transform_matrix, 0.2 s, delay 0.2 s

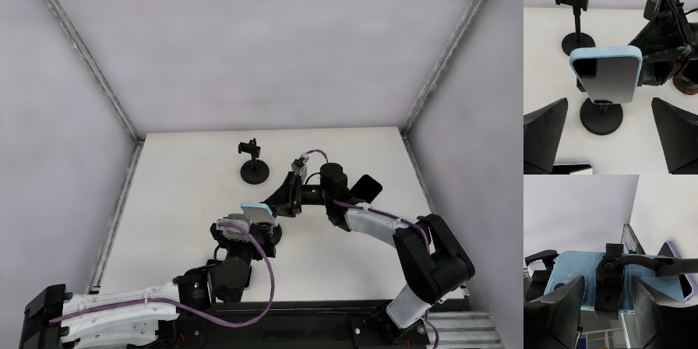R 295 14 205, 14 98 -15, 10 -16 -98, 49. L 219 57 242, 97 -21 -12, -19 -97 14, 90. Camera -81 20 904, 57 2 -82, -1 -100 -2
right matrix: 0.986 0.097 0.136 0.295 -0.119 -0.164 0.979 0.014 0.117 -0.982 -0.150 0.205; gripper: 0.049
left matrix: 0.149 -0.194 0.970 0.219 0.116 -0.970 -0.212 0.057 0.982 0.144 -0.122 0.242; gripper: 0.090

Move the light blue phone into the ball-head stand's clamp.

right matrix: 0.987 0.091 0.132 0.291 -0.115 -0.168 0.979 0.022 0.111 -0.982 -0.155 0.203; gripper: 0.045
left matrix: 0.149 -0.196 0.969 0.219 0.114 -0.970 -0.213 0.057 0.982 0.142 -0.123 0.242; gripper: 0.091
